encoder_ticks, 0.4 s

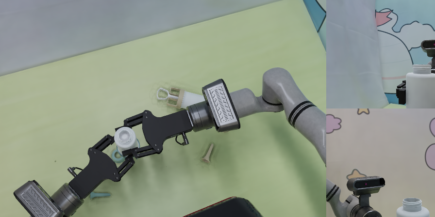R joints 25 115 -104 -45 -53 -78 60, 307 47 206, 8 100 -1, 100 -8 0, 42. L joints -7 -112 98 42 -131 -84 132, 305 54 173, 36 -93 5, -93 -36 0, 43. Camera 125 43 1007, 26 -11 -96, -39 -92 0
2328,3353,869,1541,1446,1163,2731,42,1964,772,3159,2523,560,1094,3552,43

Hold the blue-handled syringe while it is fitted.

2328,3331,885,1565,1457,1129,2719,0,1959,785,3150,2493,556,1064,3563,58
